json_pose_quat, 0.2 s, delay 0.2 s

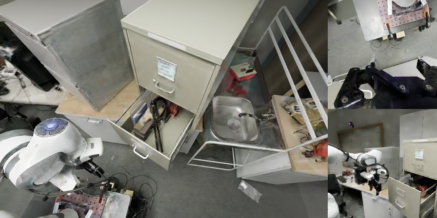R 271 -177 363, -18 4 -98, 28 96 -2, 88. Camera 239 -503 1042, 51 9 -86, 19 -98 0
{"arm": {"position": [0.271, -0.177, 0.363], "rotation": [0.090, -0.141, -0.986, -0.005], "gripper": 0.088}}

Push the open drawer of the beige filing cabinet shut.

{"arm": {"position": [0.299, -0.209, 0.372], "rotation": [-0.001, -0.148, -0.989, 0.024], "gripper": 0.043}}
